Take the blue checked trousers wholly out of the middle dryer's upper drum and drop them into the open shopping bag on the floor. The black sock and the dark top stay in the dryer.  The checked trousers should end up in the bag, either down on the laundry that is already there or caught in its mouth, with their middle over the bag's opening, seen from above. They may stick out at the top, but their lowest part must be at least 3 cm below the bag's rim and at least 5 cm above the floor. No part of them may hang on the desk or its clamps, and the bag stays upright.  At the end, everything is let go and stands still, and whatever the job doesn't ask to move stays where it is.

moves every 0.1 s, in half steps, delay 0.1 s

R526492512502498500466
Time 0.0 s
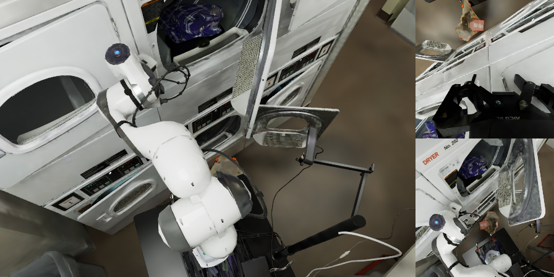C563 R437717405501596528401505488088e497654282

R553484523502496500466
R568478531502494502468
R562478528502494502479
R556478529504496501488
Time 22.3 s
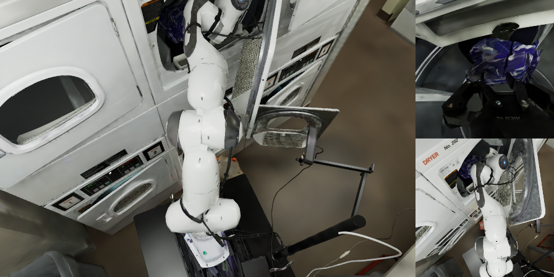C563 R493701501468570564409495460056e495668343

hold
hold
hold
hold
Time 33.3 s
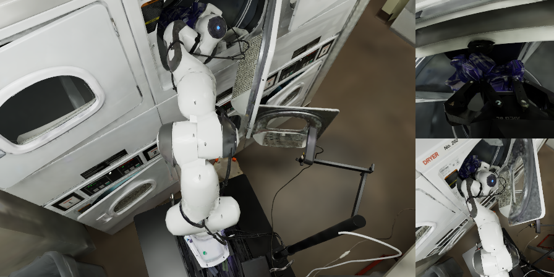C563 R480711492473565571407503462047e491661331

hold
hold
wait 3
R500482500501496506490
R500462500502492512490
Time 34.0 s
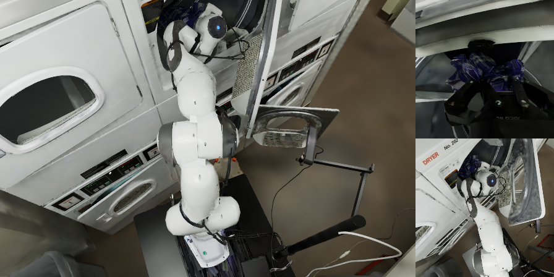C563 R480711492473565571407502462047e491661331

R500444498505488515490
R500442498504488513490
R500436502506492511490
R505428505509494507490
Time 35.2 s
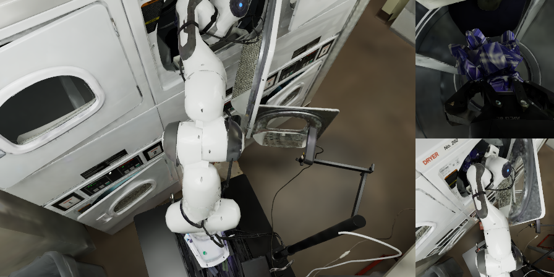C563 R486676495462551577410500456047e494660330

R498496500
R498496500
R498498500502500500460
R500498500502500500460
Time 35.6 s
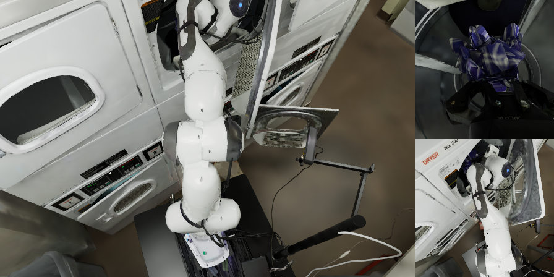C563 R486676495463551577410500456042e494660330

R500500498500500500460
R500500498500500500460
hold
hold
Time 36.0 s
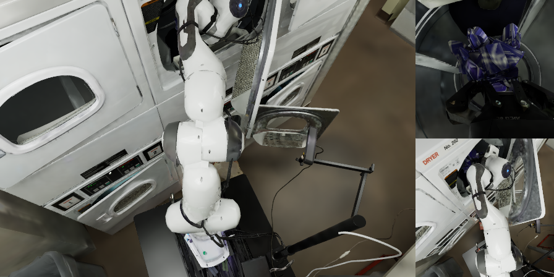C563 R486676495463551578410500457042e494660330

hold
hold
hold
R500490474498502498490
R501480445495506497490
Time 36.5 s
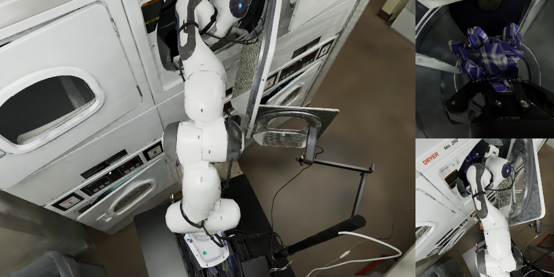C563 R486675494463551578410500457042e494659326

R501474425493508497490
R503482426494510499490
R506492442496508499490
R506494442498508498490
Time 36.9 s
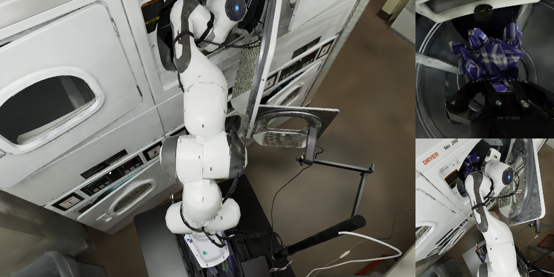C563 R486671481468554578408500462042e495655315

R507494434496510499490
R510496427496512499490
R506498450498508498490
R508500454500508498490
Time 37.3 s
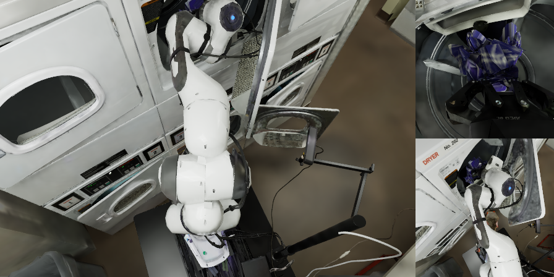C563 R488669467473556578405500468042e496653301

R513502447498512500490
R514500427498514500490
R509500446498508500490
R513504455500510498490
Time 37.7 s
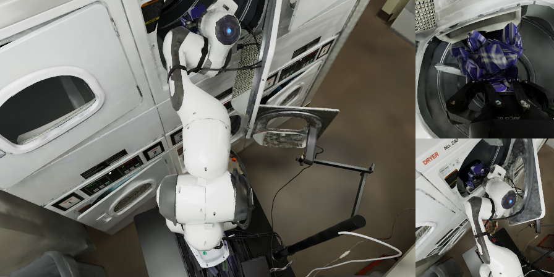C563 R490668454479557580403499475042e496653287

R516506451500514498490
R518504428500518500490
R509502446498512500490
R513510455498514498490
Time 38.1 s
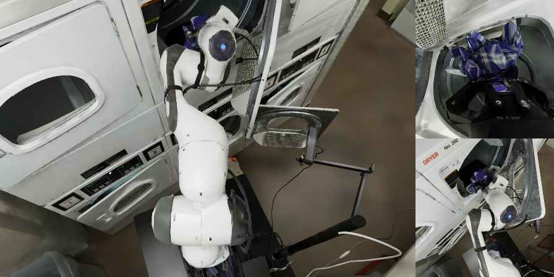C563 R492669444486557581401499483042e494655276

R512518451498518500490
R514518429500522498490
R509512448500514498490
R507522460498514498490
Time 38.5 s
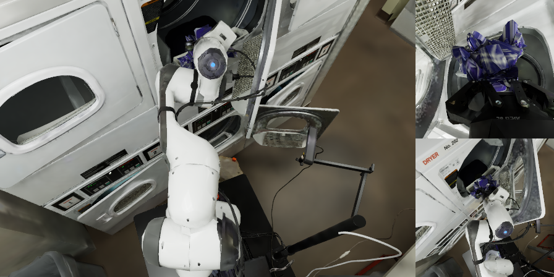C563 R494672431497557582400500496042e488659264

R505536461496518501490
R504544440498524498490
R498526456500516498490
R501534469500514498490
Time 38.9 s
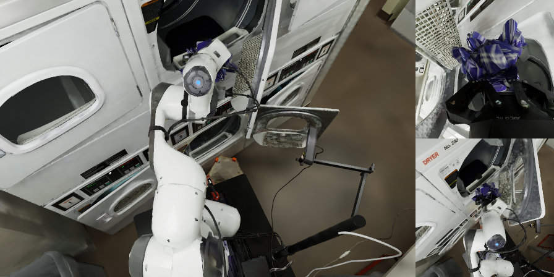C563 R495679422506559581400499508042e481664256

R498548474498518500490
R495562462498522498490
R495538470500516498490
R499536482498514500490
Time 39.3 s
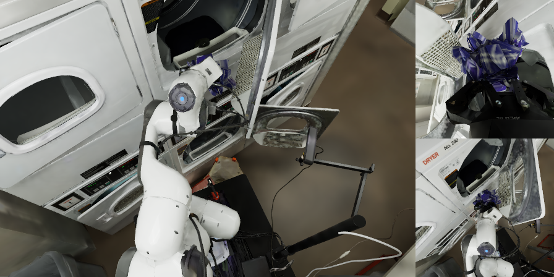C563 R493689416516560579402500520042e473669250

R498552486496518501490
R494570479496522499490
R497542482500516498490
R500540490498514498490
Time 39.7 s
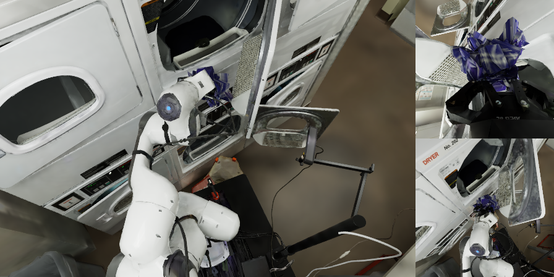C563 R492700412525562575405500531042e465674248

R501554496496518501490
R499574496496522499490
R501544496500516498490
R504540501498514500490
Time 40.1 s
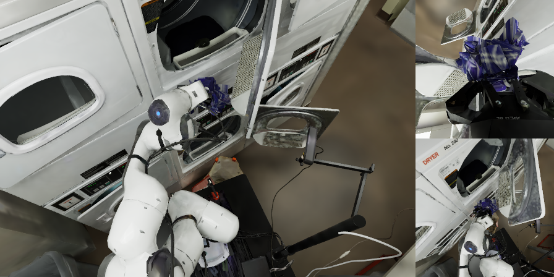C563 R492712410534564569410501543042e458677249

R507554505496518503490
R510574508496522501490
R508544509498516500490
R510540508498514502490
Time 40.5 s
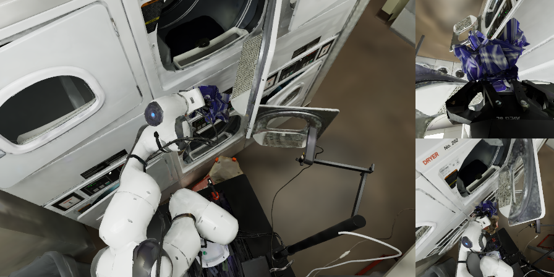C563 R494725411543565563416502555042e450678255

R512552510496518503490
R518572513494524501490
R513544514498516500490
R512540512498514502490
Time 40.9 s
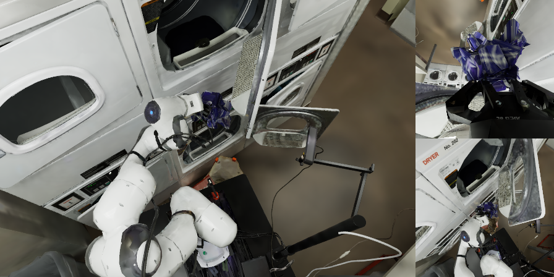C563 R496735412549568555424502565041e445677262

R518552509497518505490
R526570512494524503490
R521540515498516500490
R516540511498514502490
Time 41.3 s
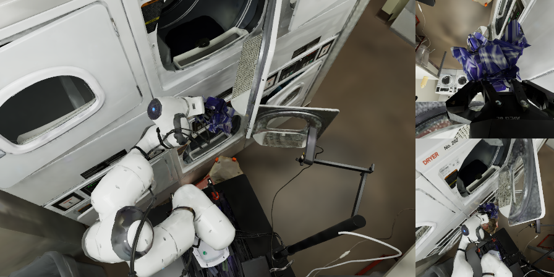C563 R500747413554570547433502574041e441677271

R521552504497518505490
R530570507494524503490
R522540512498516500490
R518540511498514502490
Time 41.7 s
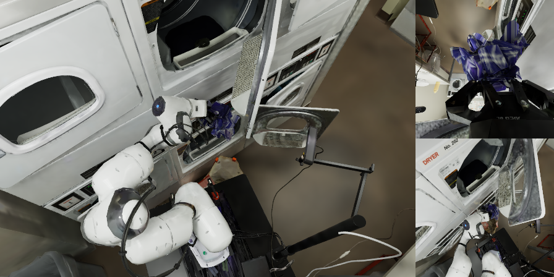C563 R506758415559572537444503583041e437676284

R521552502497518507490
R531568505495522507490
R522540512498514502490
R518540509498514502490
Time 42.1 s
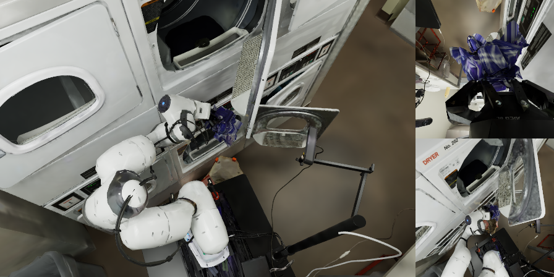C563 R511769415560575528455503589041e435677295

R519554503499518504490
R529568505497522507490
R522544510499514504490
R517542507499512504490
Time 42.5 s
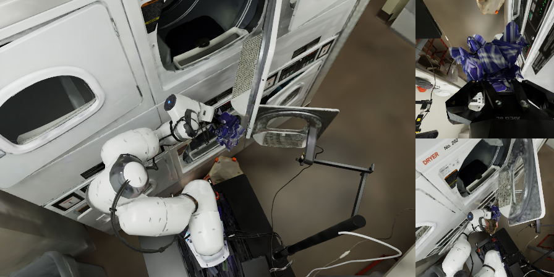C563 R516780415561577519467503594041e435679307

R517554503499514506490
R527566503497518507490
R522544512499512506490
R512534508501510504490
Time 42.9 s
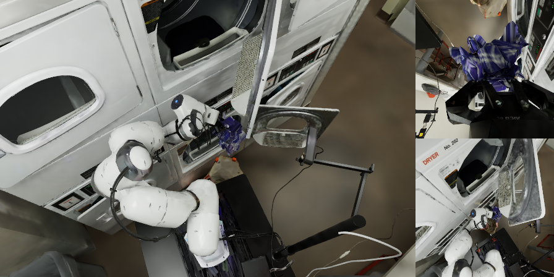C563 R520790415561579513476503597041e436680316

R506532501501508504490
R514532500501508504490
R515524505501506504490
R509520505500506502490
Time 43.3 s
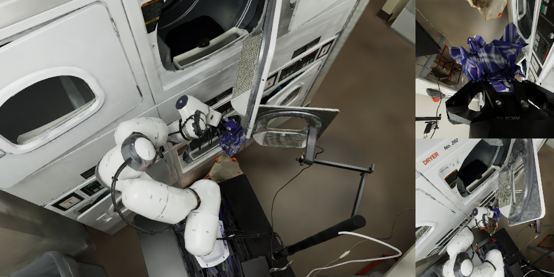C563 R524797415559580509482502598041e437682323

R503516504
R505512503500504502490
R507512503
R507512505500504502490
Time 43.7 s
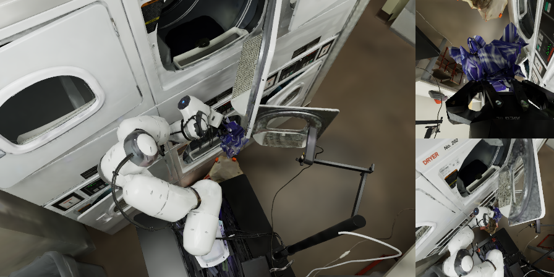C563 R524800415559581508484502599041e438683326

R505512503
R503508504
R503502504
R500500502
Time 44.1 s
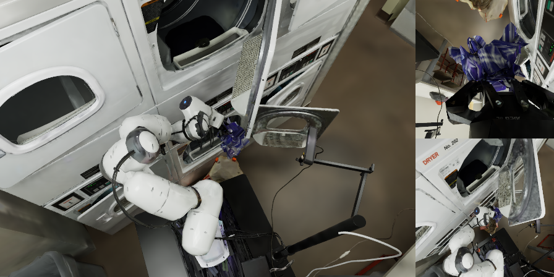C563 R525802415558581507486502599041e439684329

hold
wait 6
R500500500500502502540
R500500500500502502540
R500500500498500502540
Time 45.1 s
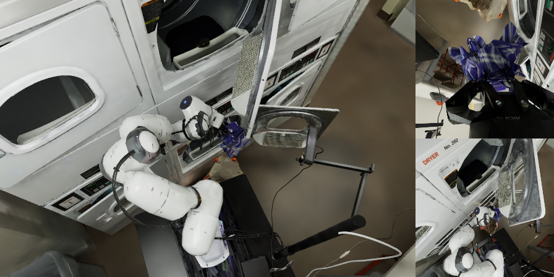C563 R525802416558581507487501599049e439684329

R500500500498500500540
R500500500500500500531
R500500500500500500522
R500502498500500500512
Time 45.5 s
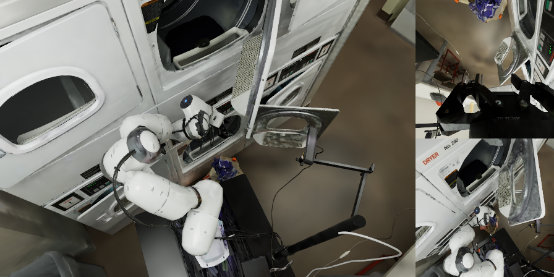C563 R525802416558581506486502599081e439684329

hold
hold
hold
hold
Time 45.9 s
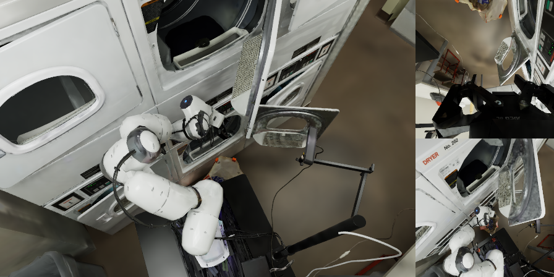C563 R525802416558581506486502599089e439684329

hold
hold
hold
hold
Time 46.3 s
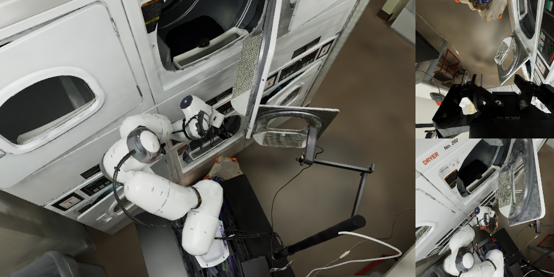C563 R525802416558581506486502599089e439683328

R480456501499488496500
R462412501501478492500
R446386491503474491500
R449392485500472490500
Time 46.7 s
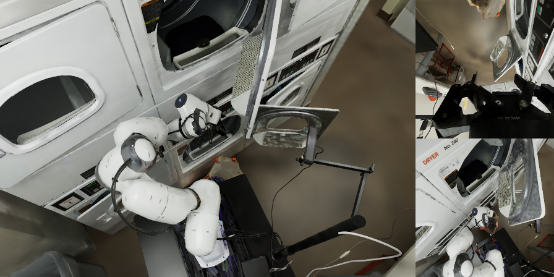C563 R518788416560579515473502596089e437680316

R460394491502470489500
R460392493505470491500
R476438492501482496500
R495482493
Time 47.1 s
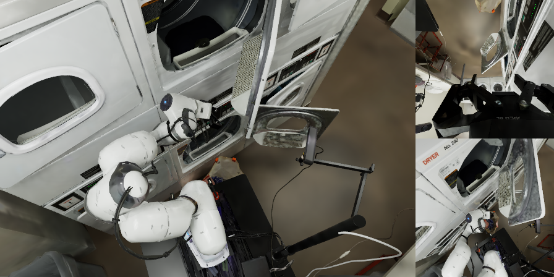C563 R510770416560575528456502590089e436676297

R511502502
R505496505
R496498501
hold
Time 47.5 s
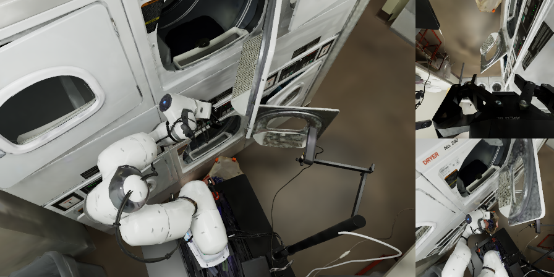C563 R510769415560575528455503589089e436676295

hold
hold
hold
hold
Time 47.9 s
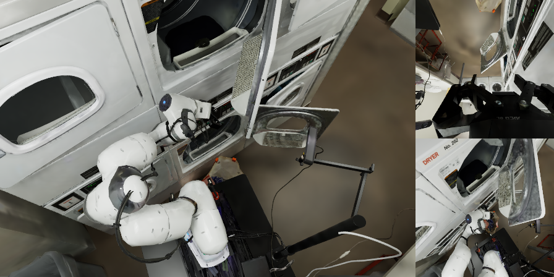C563 R511769415560575528455503589089e436676295

hold
hold
hold
hold
